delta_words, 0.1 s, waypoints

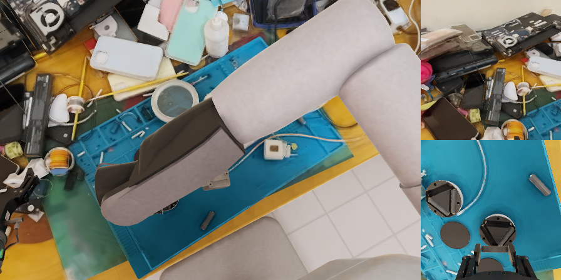R -110 742 141, -2 99 14, 14 14 -98, 43. L -382 684 155, -18 58 79, 98 3 21, 70. Camera 810, 0 95 32, 100 0 0

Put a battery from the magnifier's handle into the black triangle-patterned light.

R right 10 down 4 away 2 tipaway 0 close 3
